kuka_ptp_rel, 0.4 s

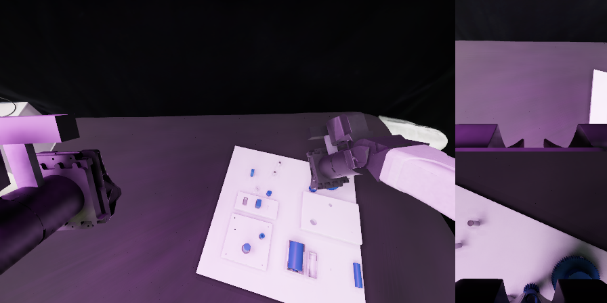R joints 5 114 81 -37 0 0, 407 -213 33, 34 4 -94, 9 -100 -1, 13. L joints -1 72 72 -42 -1 0, 335 248 232, 74 0 -67, 0 -100 0, 25. Camera 208 49 547, 54 -3 -84, -5 -100 0

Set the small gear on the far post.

R: PTP_REL {A1 3.73, A2 4.69, A3 10.46, A4 -3.60, A5 -0.07, A6 0.41}
R: GRIP(0.0)
L: GRIP(24.6)
